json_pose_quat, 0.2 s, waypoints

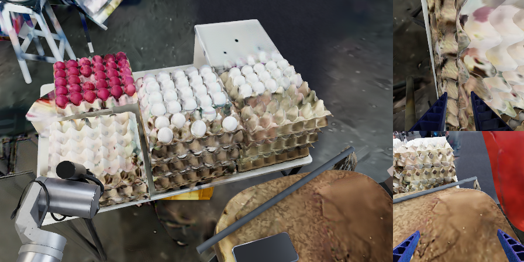R 334 -318 272, 92 26 -29, 26 -97 -3, 103. L 458 513 148, 42 17 -89, 83 32 46, 34. Camera 126 224 953, 60 2 -80, 12 -99 6
{"right": {"position": [0.334, -0.318, 0.272], "rotation": [0.088, -0.797, -0.098, -0.590], "gripper": 0.103}, "left": {"position": [0.458, 0.513, 0.148], "rotation": [0.130, 0.547, 0.803, 0.196], "gripper": 0.034}}

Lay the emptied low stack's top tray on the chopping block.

{"left": {"position": [0.461, 0.515, 0.140], "rotation": [0.131, 0.547, 0.804, 0.195], "gripper": 0.032}}
